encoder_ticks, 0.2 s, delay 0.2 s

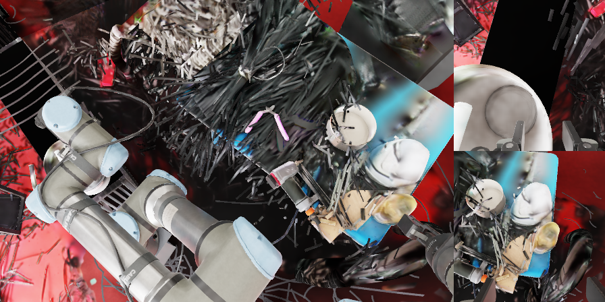R joints -72 -54 -112 -77 84 14, 372 -323 919, 48 2 -87, 3 -100 -1, 87. L joints -6 -47 -141 -69 93 -3, 150 515 690, -1 26 -97, 100 -6 -2, 40. Camera 78 -17 1697, 26 17 -95, 54 -84 0
1227,1439,773,1167,3003,2210,87,1975,1510,444,1268,3104,2013,40

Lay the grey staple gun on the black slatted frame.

1227,1439,773,1167,3003,2210,87,1958,1562,520,1147,3090,2077,62
